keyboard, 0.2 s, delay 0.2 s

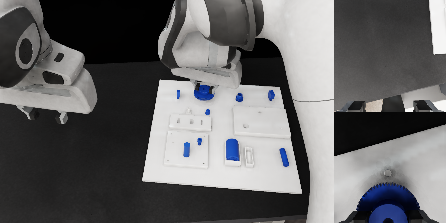R 109 660 749, 1 100 1, 93 -1 -36, 33. L -226 453 436, 0 100 0, 98 0 -18, 43. Camera 710, 0 71 70, 100 0 0

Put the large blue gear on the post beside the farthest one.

R> x33
